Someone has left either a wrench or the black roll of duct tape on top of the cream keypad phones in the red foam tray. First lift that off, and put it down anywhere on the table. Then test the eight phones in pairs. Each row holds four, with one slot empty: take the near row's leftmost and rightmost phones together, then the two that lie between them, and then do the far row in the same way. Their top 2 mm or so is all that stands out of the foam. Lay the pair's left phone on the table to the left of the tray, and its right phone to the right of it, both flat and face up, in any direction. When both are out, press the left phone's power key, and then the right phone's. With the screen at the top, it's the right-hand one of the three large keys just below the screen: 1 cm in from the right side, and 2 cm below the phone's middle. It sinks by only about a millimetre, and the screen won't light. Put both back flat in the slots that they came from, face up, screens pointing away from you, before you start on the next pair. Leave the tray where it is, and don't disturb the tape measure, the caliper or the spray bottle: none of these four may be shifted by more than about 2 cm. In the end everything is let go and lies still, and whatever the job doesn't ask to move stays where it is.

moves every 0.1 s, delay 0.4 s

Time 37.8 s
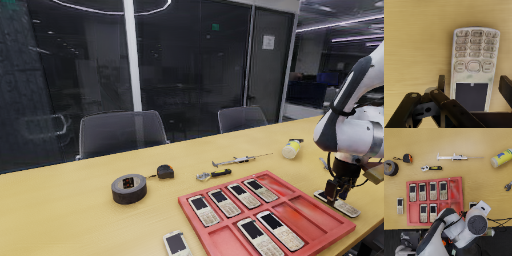C518 R625615391500600500410500456063e605457326

R493461496499499500487
R469458484
R447459473
R430471461
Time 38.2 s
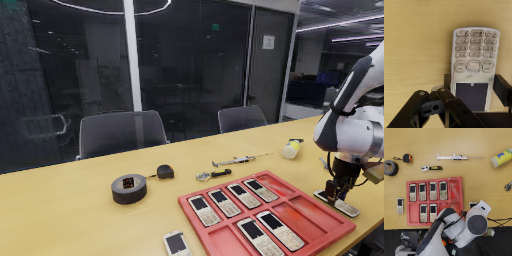C518 R625614392501600500410501457055e606457325

R424482454
R436494457
R450503463
R472509476
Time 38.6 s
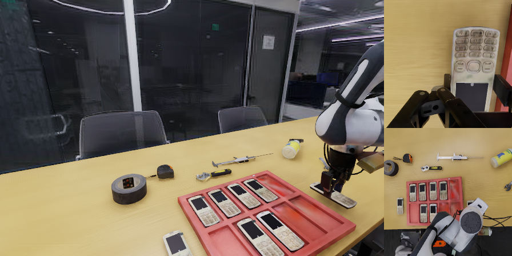C518 R618605391502600500410502457055e606453317

R486514485
R496511491
R499508493
R499504495
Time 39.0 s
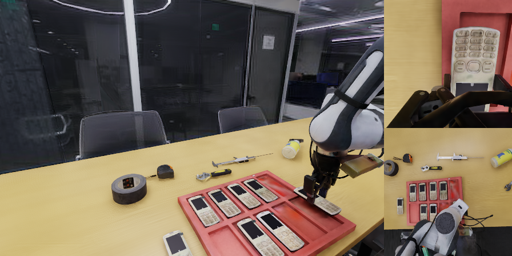C518 R598605381501600499410500457055e606450309

R498501495
R497500496
R497500496
R498500496
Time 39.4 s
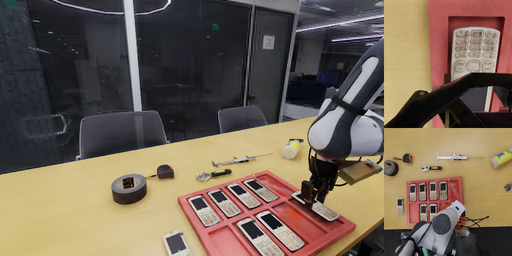C518 R597607379501600500409501458055e604451311

R499500496
R500499497
R501499498
R501498500
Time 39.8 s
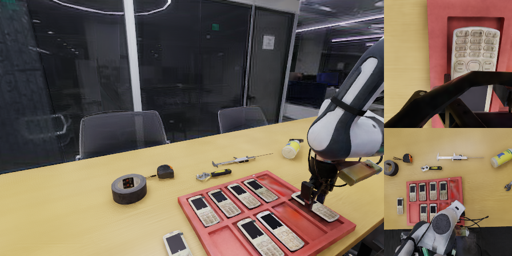C518 R596608379501600500410500457055e604451311

R501498500
R501498500
hold
R500498500
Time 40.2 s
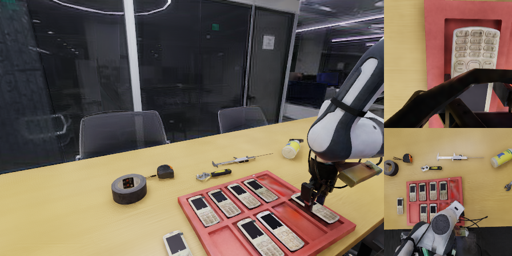C518 R596608378501600499410500457055e604451311

hold
hold
hold
hold
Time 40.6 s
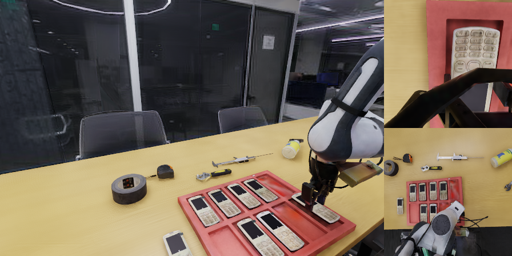C518 R596608378501600500410500456055e604451311

hold
hold
hold
R501501500500502500490
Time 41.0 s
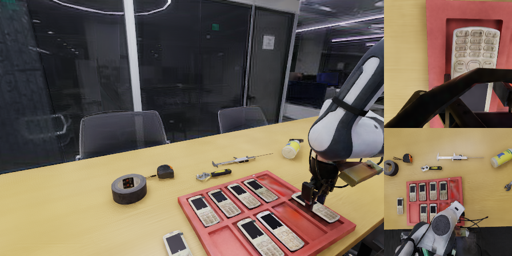C518 R596608378500600500410500457055e604451311

R501502500
R501505500
R501507500
R501510500
R500512501
R500513501
R500512501
R499511501
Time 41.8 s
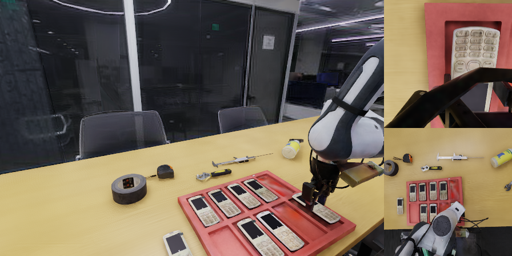C518 R597608378500600500409499458055e604451311

R499509502
R499508502
R499507502
R499506503
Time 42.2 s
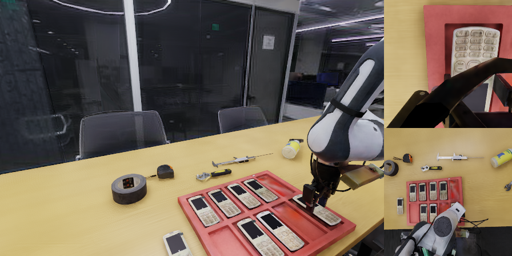C518 R597609377499600500409499458055e603451312

R500506502
R500505502
R501503503
R501501503
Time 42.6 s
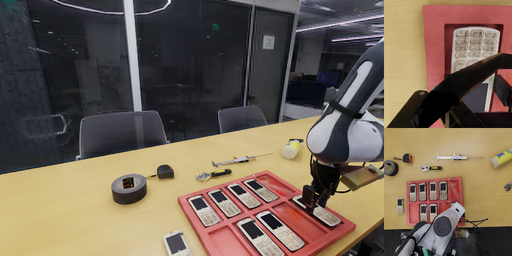C518 R597610377500600500409500458055e603451313

R502499504
R502499503
R501499502
hold
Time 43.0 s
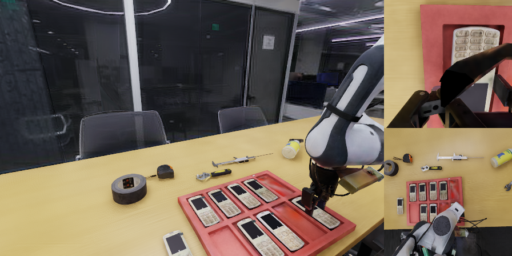C518 R596612377500600500409500458055e602452314

hold
hold
hold
R500499499500500500518
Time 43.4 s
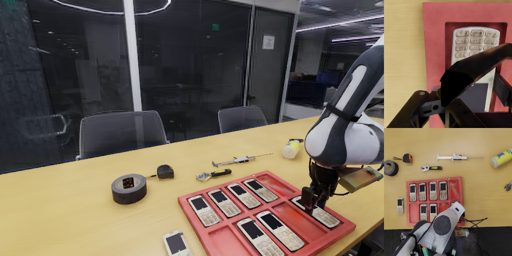C518 R597612378500600500409500458055e602452315

R500499499500500500518
R499490499500500500518
R499481499500500500512
R482474493
R466468487
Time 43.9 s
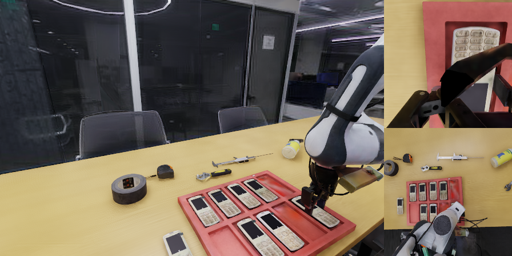C518 R597612378500600500409500458058e602452314

R441473478500501501505
R422480469500501501505
R411488462
R410494460
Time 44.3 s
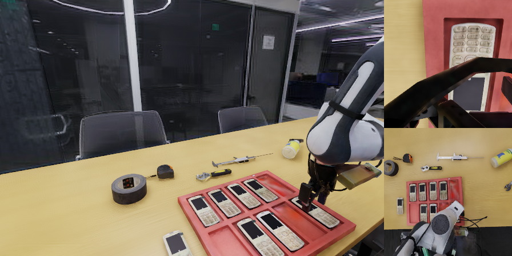C518 R595609378501600500410501457073e603451312

R413497462
R415498465499500500500
R415499469
R414501471
